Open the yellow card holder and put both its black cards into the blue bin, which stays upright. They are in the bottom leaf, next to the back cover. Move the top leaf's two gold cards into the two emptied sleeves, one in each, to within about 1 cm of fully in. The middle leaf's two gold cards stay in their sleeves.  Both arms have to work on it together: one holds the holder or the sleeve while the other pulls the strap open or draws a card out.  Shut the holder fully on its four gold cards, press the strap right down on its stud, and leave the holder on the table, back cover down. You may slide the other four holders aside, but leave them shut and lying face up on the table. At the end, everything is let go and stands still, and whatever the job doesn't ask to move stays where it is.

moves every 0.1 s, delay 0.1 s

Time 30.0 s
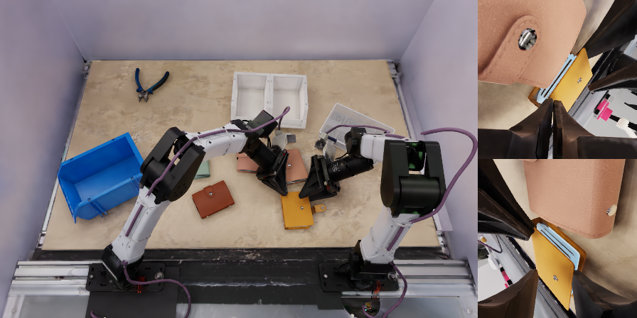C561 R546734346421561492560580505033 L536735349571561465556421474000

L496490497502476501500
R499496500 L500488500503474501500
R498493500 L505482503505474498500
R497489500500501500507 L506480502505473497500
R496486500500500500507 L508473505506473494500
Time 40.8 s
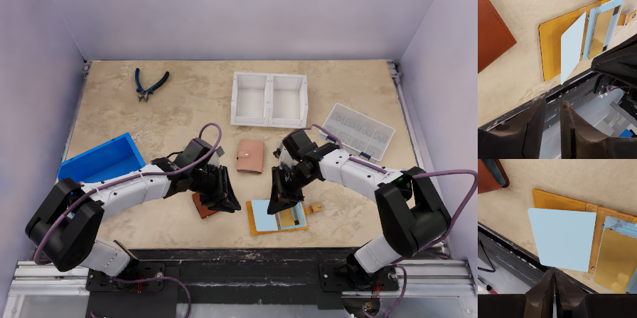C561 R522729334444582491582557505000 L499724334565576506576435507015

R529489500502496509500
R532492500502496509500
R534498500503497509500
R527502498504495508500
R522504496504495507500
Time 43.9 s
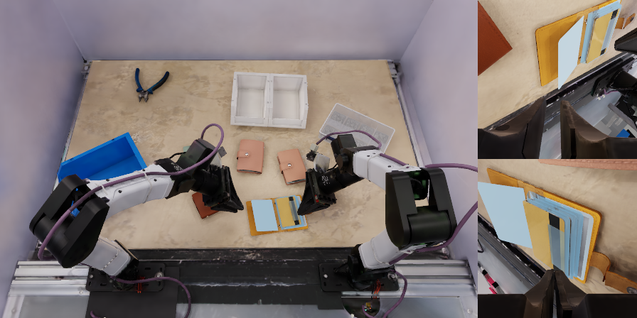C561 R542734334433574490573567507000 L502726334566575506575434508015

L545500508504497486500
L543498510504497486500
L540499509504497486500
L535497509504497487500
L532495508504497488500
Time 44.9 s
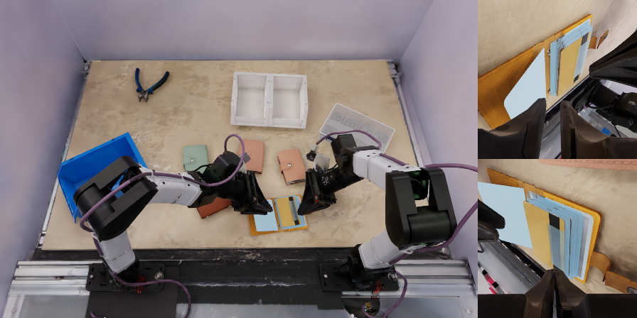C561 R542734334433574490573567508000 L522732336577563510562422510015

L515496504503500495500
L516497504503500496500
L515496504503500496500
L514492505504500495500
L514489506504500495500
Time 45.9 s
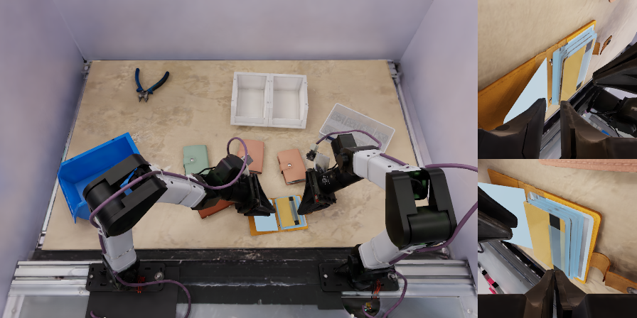C561 R542734335433574490573567508000 L524735336577562510562422510015

L508490504502500496500
L504495503
L501499501
hold
hold
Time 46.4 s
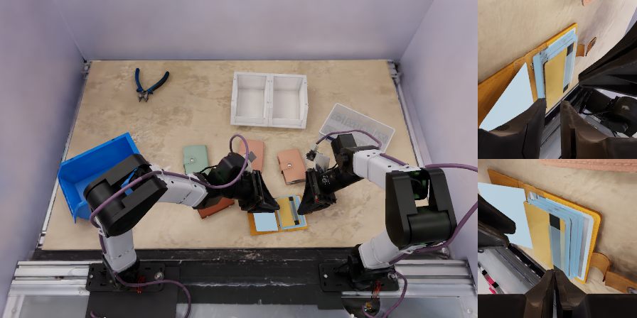C561 R542734335433574490573567508000 L527733338580559512558419508015

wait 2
R499503500 L501501498
R499506501 L503503496
R498508501 L504504495
R499510501 L506504494
R500511499 L506504495
R500511498 L505503497
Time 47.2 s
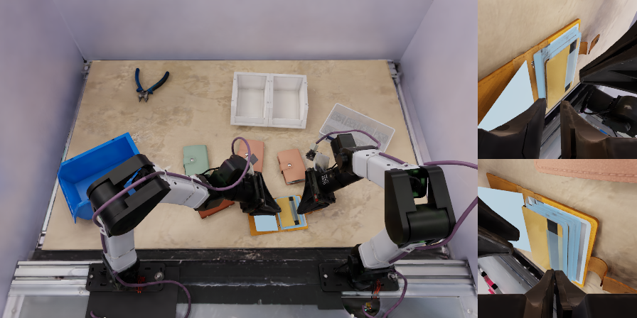C561 R542735336433574491573567508000 L528734336580559510559419508015

R500509496 L503502499
R501508495 L502501501
R501507493
R501507493
R501507492
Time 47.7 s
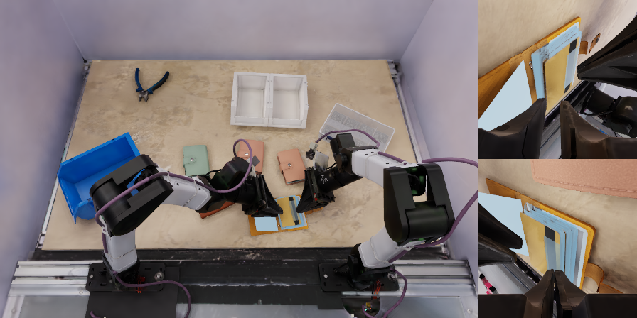C561 R542736337433574492573567509000 L529734335580559511559419508015

R501506492
R501505493
R500503496
R501503498
R501502498
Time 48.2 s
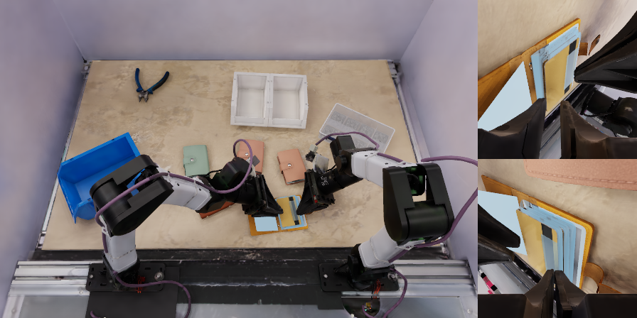C561 R542737335433573491573568507000 L529734335580559512559419508015

R501502498
R501502498
R501502499
R502502499
R502502499
R502502499
R501502499
R501502499
R501502499 L500501501
R501502499 L501502503500500501500
R501501499 L502503504
L503503505
L502504503
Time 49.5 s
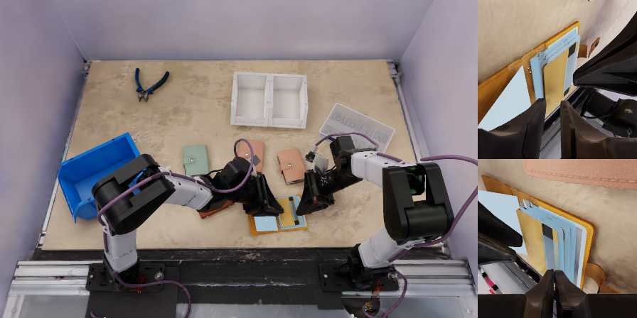C561 R541737335432573491573568507000 L530735336580559512559419508015

L501504502
L500503501
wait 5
L501499501
L502498501
L502497501
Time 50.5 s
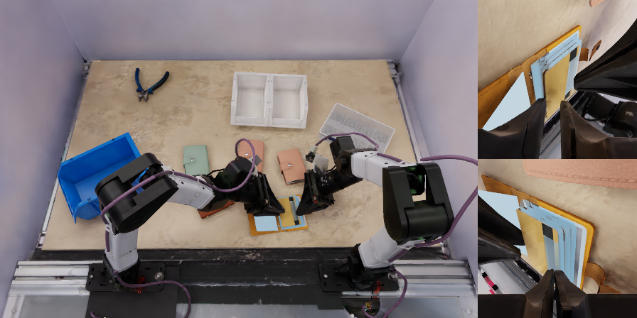C561 R541737335432573491573568507000 L531736336579560512559420508015

L503495501
L503493501
L504491501
L503492500
L502493500
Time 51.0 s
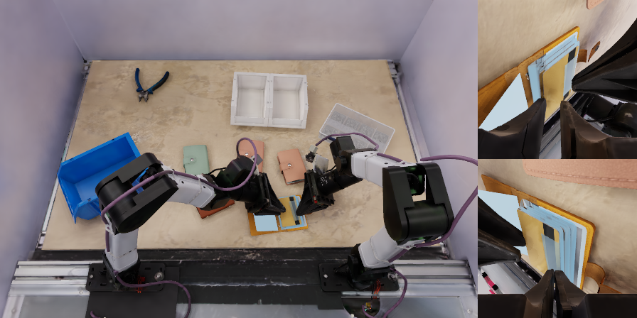C561 R541737335432573491573568507000 L531735337579561511560420509015

L502493500
L502493500
L502492500
L502493500
L502493500
L502493500
L502493500
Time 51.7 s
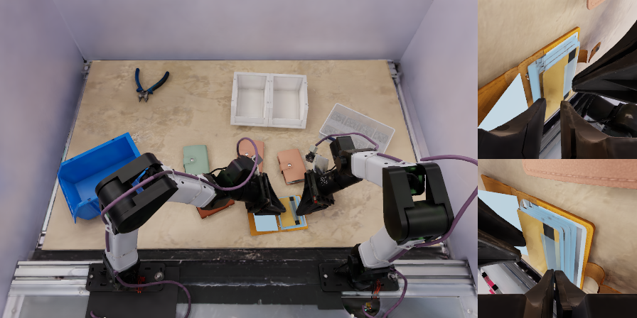C561 R541737335432573491573568507000 L531735337578561511561421509015

L501494500
L499498501
L498501501
L498503501
L498503500
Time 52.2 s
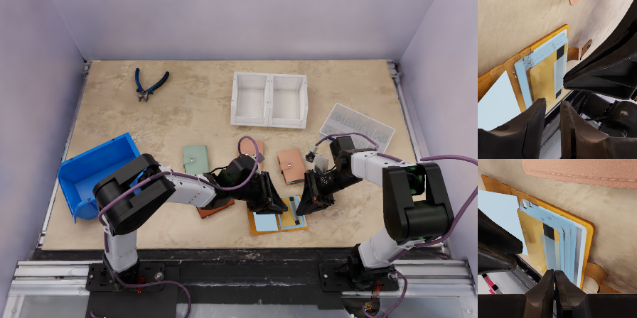C561 R541737335432573491573568507000 L532733337579560512559420507015

L498503500
L498503500
L498503500
L498503499
L499503498
L499503498
L499503498
L499502499
L499503499
L499503499
L499502498
L495502498
L491502497
L489502497
L487502498
L488499500
L492495502
L497496502502499498500
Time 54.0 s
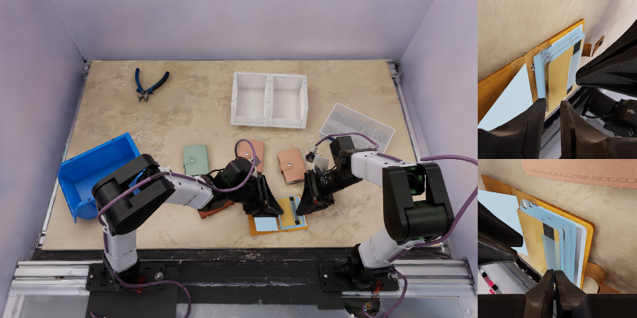C561 R541737335432573491573568507000 L529735335578561510561421510015

L501497503503500498500
L501498502
hold
hold
L498501501
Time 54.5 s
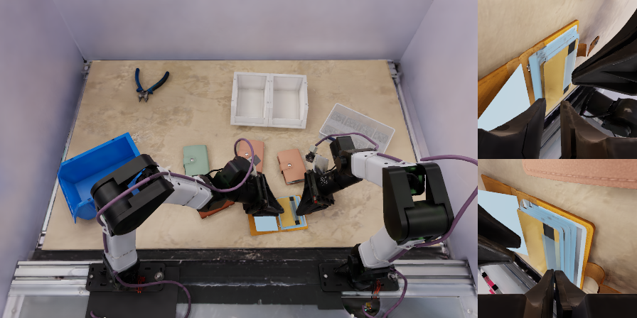C561 R541737335432573491573568507000 L530734336580560511559420508015

L498501500
L498501500
L498502500
L498501501
hold
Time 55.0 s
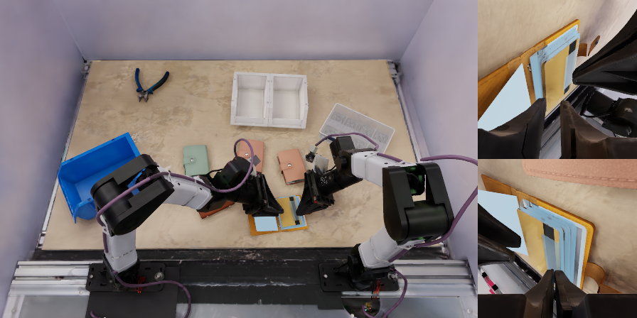C561 R541737335432573491573568507000 L530734335580560511559420508015

hold
hold
L501501502
L502502503500499500500
L504503504
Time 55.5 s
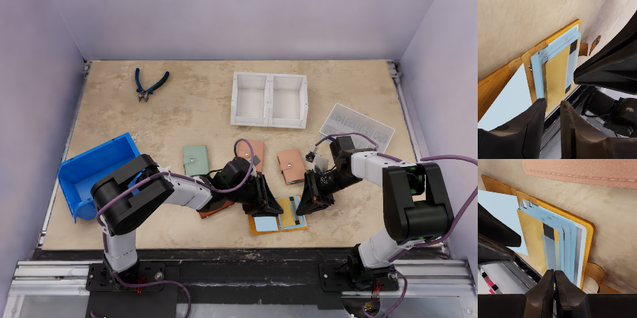C561 R541737335432573491573568507000 L530735335580560511559420508015

L505505505
L506506504
L506507504
L506505504
L506503504
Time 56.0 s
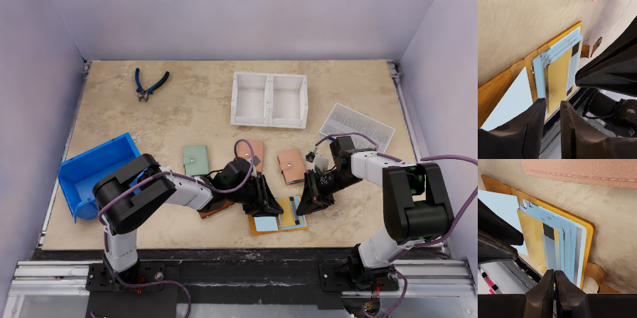C561 R541737335432573491573568507000 L530736336579560511559420508015

L506501504
L506501504
L506501504
L506500504
L506498503
L504497502
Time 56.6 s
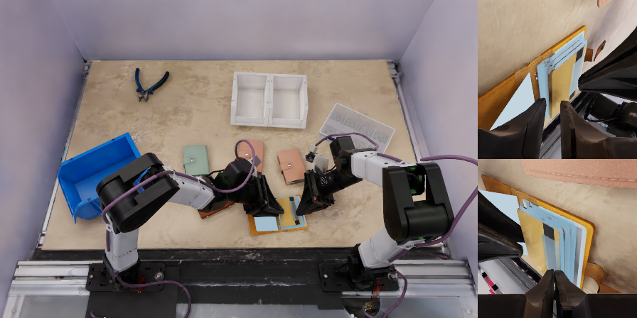C561 R541737335432573491573568507000 L530737336579560512560420508015

L502498501
L501498502
L502498501
L502498501
L502498501
L501498501
L501498501
L501498501
L501498501
L501498501
L501498500
L501498501
L501498501
L501498501
L501498500
L501498500
L501498501
L500498501
hold
L498497500
L495495499
L496492499
L498488498
L501487499
L504487499
L505487500
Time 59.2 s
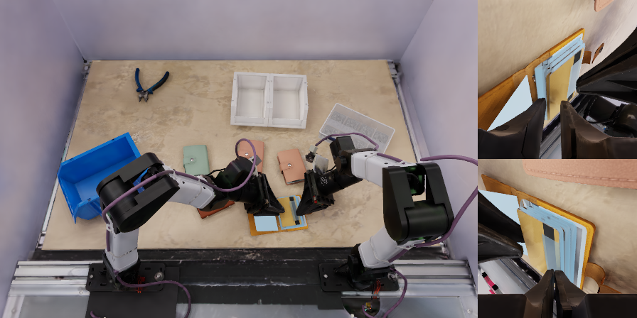C561 R541737335432573491573568507000 L531737337578561512560421509015

L505490501
L505491502502499498500
L505493502502499497500
L505494502502499497500
L505494502502500497500
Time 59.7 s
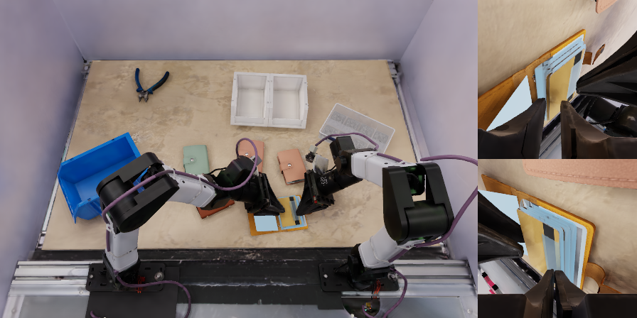C561 R541737335432573491573568507000 L531737337578562511561422510015

L505494502502500497500
L505494502502500497500
L505494501502500497500
L505494502502500497500
L505494502502500497500
L504494502502500497500
L504495502502500497500
L504495501502500497500
L504495501
L503496501
L502496500
